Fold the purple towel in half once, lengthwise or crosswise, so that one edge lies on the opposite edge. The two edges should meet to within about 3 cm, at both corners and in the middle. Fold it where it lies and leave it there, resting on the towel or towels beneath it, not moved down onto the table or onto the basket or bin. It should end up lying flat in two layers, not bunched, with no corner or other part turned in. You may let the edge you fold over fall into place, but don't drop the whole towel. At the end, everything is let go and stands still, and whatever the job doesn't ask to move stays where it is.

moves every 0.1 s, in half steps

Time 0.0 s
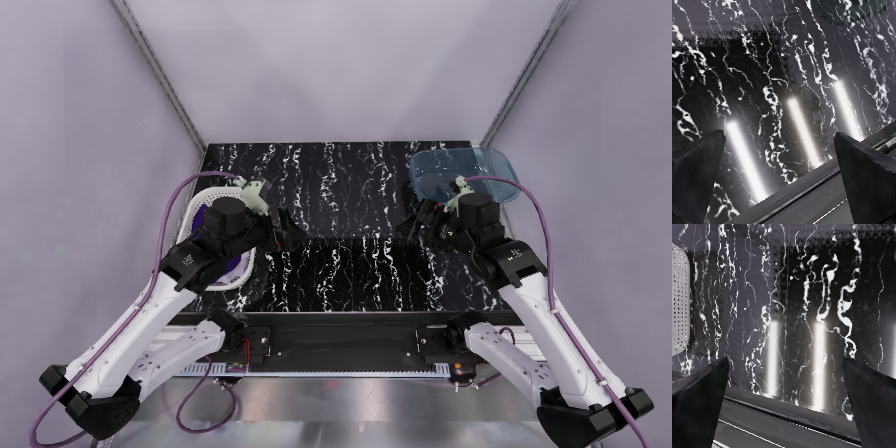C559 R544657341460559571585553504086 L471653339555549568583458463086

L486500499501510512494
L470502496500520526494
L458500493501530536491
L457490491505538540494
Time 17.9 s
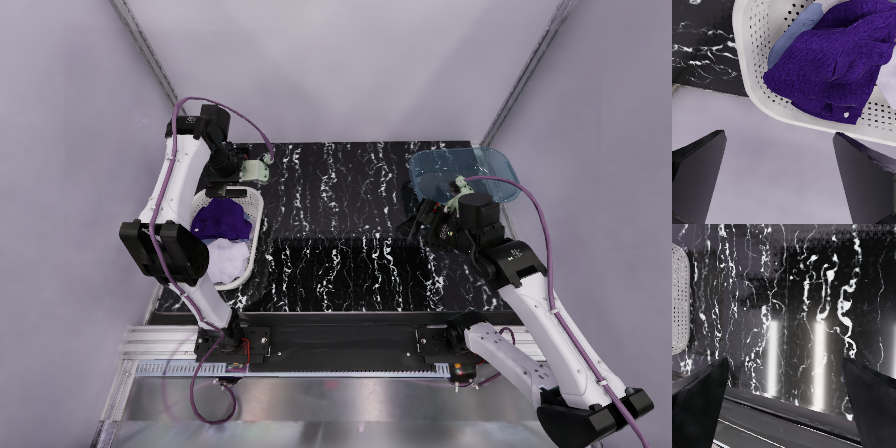C559 R544657341460559571585553504086 L419657380500597524499524403085

hold
hold
hold
hold
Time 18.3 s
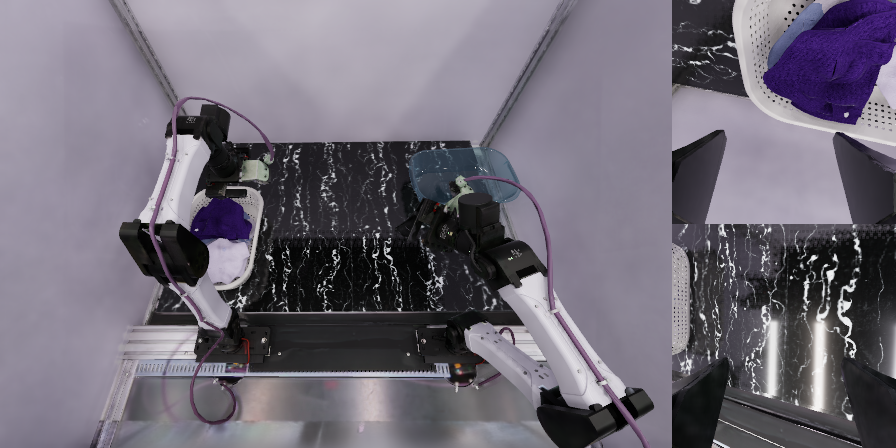C559 R544657341460559571585553504086 L419657380500597524499524403085

hold
hold
hold
hold
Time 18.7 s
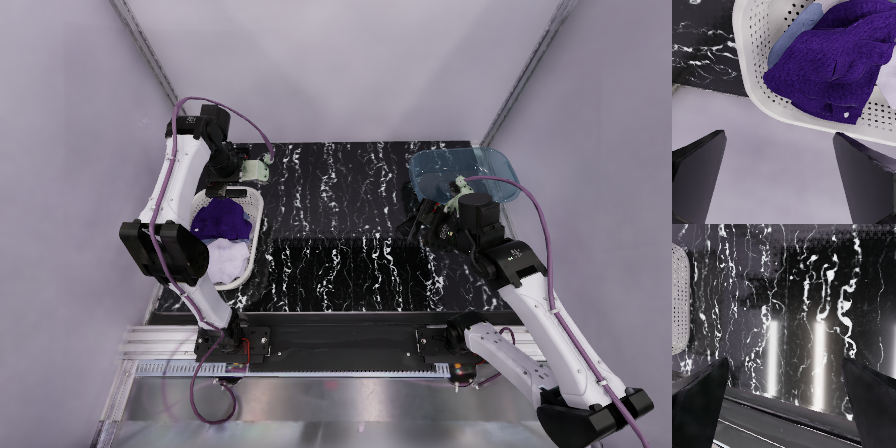C559 R544657341460559571585553504086 L419657380500597524499524403085

hold
hold
hold
hold
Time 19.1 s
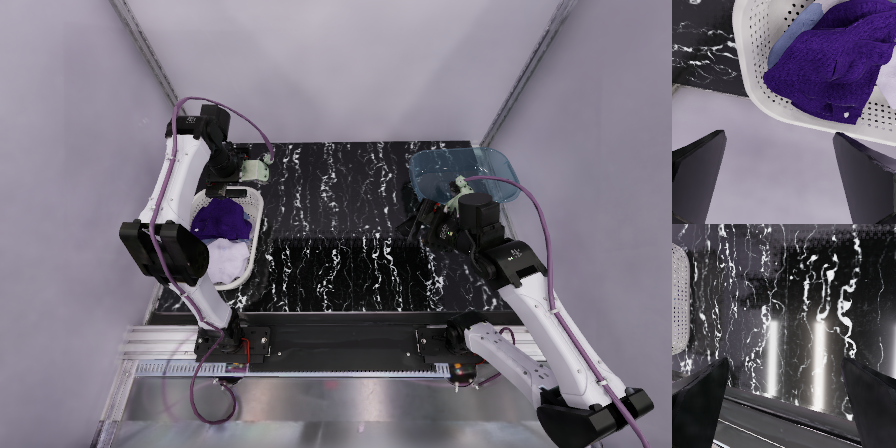C559 R544657341460559571585553504086 L419657380500597524499524403085

done
